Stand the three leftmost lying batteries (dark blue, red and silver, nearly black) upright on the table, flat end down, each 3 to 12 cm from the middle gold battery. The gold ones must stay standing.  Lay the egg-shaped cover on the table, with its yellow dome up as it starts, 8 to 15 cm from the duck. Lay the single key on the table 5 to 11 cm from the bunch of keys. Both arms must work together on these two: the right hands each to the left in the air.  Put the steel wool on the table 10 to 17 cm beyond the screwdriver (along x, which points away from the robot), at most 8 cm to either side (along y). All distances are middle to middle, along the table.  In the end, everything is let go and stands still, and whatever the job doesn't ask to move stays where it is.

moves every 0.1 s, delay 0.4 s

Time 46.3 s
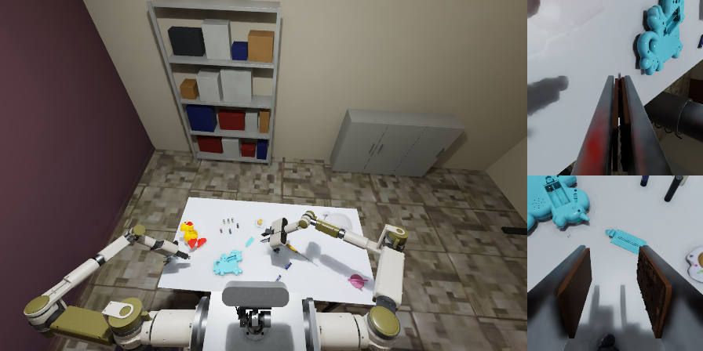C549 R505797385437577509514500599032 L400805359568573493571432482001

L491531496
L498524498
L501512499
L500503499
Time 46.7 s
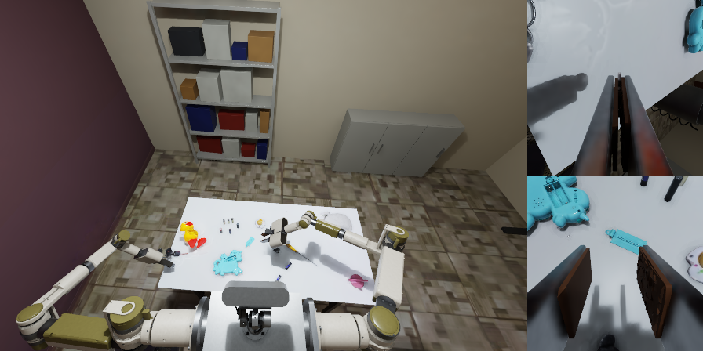C549 R505797385437577509514500599032 L379816352566574492573433488001

L500500500
hold
L500499500500500500515
L499499500500500500515
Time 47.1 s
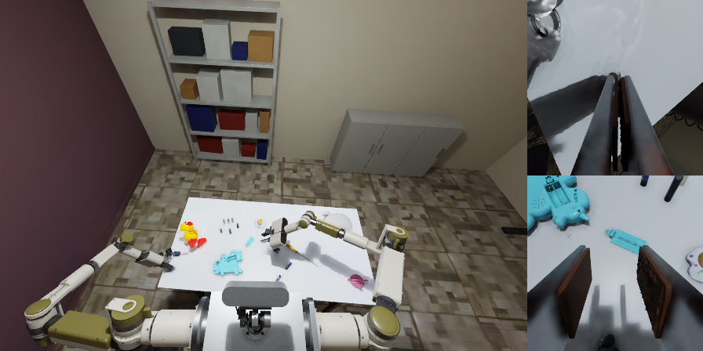C549 R505797385437577509514500599032 L378824351566574490573433490001

L499500500500500500506
hold
hold
hold
R498503507499507495500 L494492501
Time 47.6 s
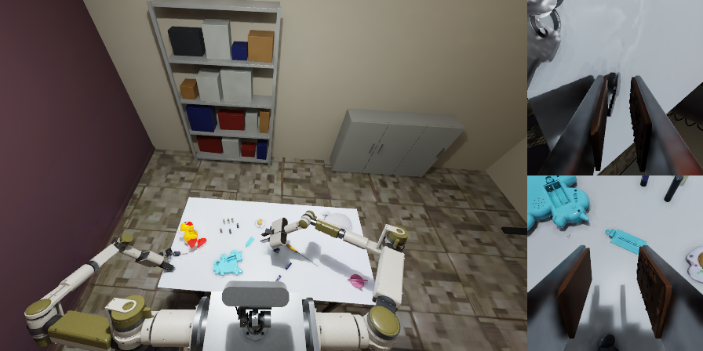C549 R505797385437577509514500599032 L378824351566574490573433490015

R497506514497514489500 L488485502
R494506519499520487508 L487474503
R492507522500526487508 L490466502
R491507522502528489507 L492466502
R491506522504530492500 L494470502
R491506520506530496505 L498484501
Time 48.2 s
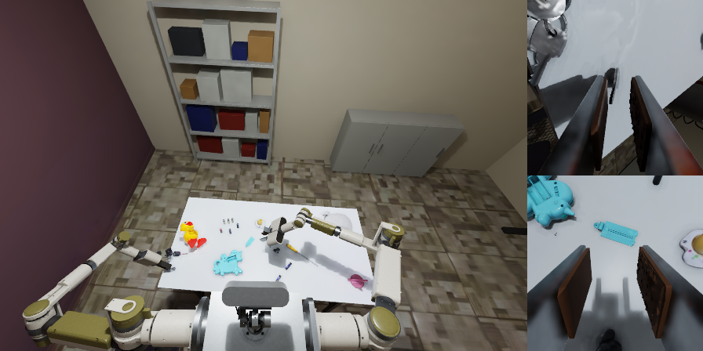C549 R505799390447584515530501596034 L375819352567574490573433489015

R491506519507531500500 L499495501
R492507516507530503505
R492507515508530504500
R493507514509530507505
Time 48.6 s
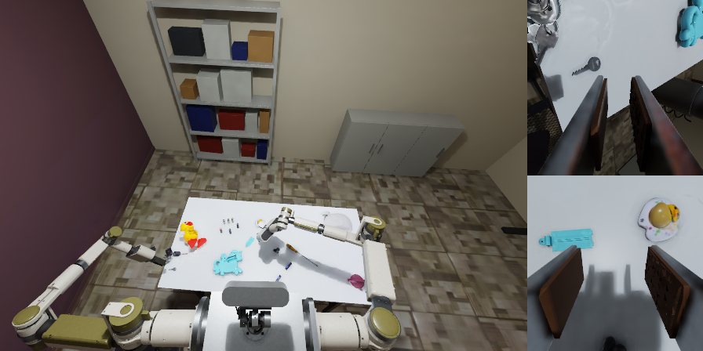C549 R504802400472589537569491572045 L373807353567574490573433489015

R493507514510529508500
R494509515510528508500
R495510516510528508500
R497513514506521504500
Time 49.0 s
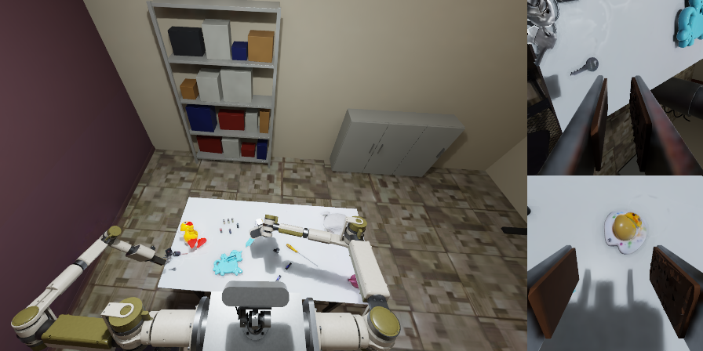C549 R502804408489583554593489536050 L373806353567574490573433489015

R498515513503515500500
R499508507502508500500
R498502500
hold
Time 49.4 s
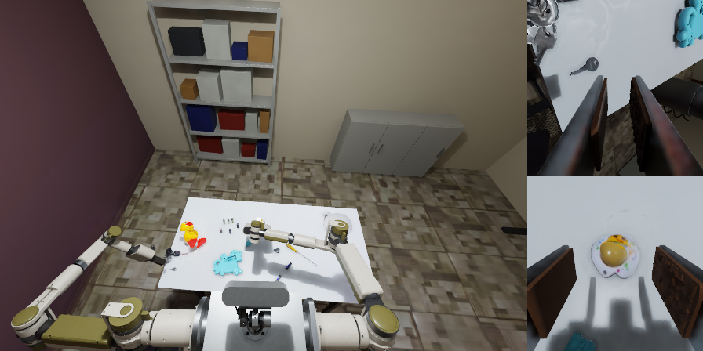C549 R501807416507573568600499490054 L373806353567574490573433489015

hold
hold
hold
R501508505
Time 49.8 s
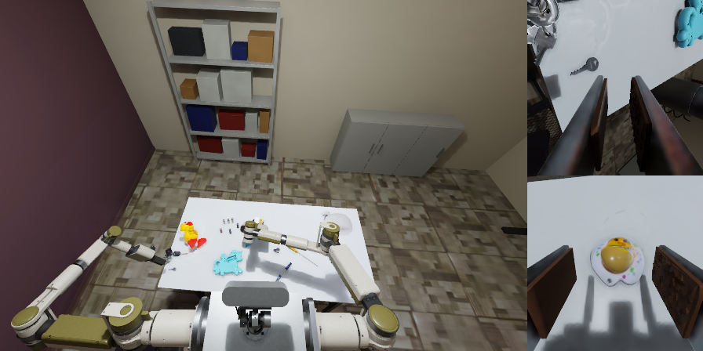C549 R500811419516571568597500478054 L373806353567574490573433489015

R503516511
R505520513
R504520513499500500500
R503517511
R503513509
R502507504
